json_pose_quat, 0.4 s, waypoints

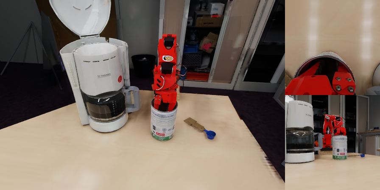R 243 -7 98, 33 1 -95, 6 -100 1, 22. Camera 631 7 453, -81 -15 -57, -17 99 -2
{"arm": {"position": [0.243, -0.007, 0.098], "rotation": [0.000, -0.986, -0.030, -0.165], "gripper": 0.022}}

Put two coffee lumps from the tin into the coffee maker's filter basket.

{"arm": {"position": [0.243, -0.008, 0.099], "rotation": [-0.001, -0.987, -0.023, -0.161], "gripper": 0.005}}
